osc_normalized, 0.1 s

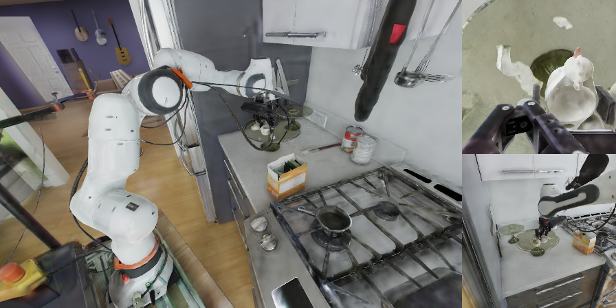R 723 85 132, 14 1 -99, -6 100 0, 56. Camera 50 -480 589, 50 66 -56, 75 -65 -10

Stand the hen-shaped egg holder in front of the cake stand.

[0.000, 0.000, 0.000, 0.000, 0.000, 0.000, -0.22]
